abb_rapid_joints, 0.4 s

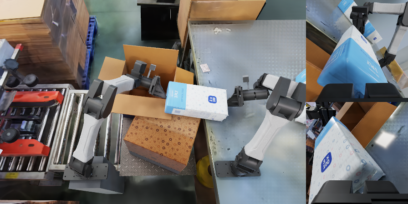R joints -24 127 82 -72 -60 -73, 320 -355 352, 15 89 -44, 61 -43 -66, 0. L joints -28 140 97 0 76 -9, 360 -27 380, -29 -94 -17, -66 7 75, 0. Camera -122 46 1212, 48 -1 -88, -2 -100 0
T_ROB_R: MoveAbsJ [-24.2,126.9,82.0,-72.3,-60.4,-72.7], vmax, fine, tool0;
T_ROB_R: g_MoveTo 0.0;
T_ROB_L: MoveAbsJ [-27.6,139.5,97.2,0.4,76.0,-8.8], vmax, fine, tool0;
T_ROB_L: g_MoveTo 0.0;

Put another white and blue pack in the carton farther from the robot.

T_ROB_R: MoveAbsJ [-21.5,127.7,80.6,-74.5,-65.3,-70.5], vmax, fine, tool0;
T_ROB_L: MoveAbsJ [-28.3,138.7,95.3,5.3,77.7,-9.9], vmax, fine, tool0;
